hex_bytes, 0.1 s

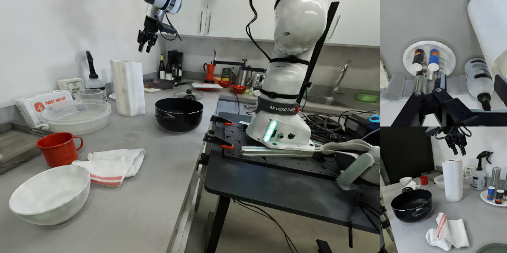R -255 24 947, -37 92 14, -37 -1 -93, 65. Camera 355, 3 45 89, 100 -7 0

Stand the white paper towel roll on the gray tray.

7C988F81B7E37FC7BE44B
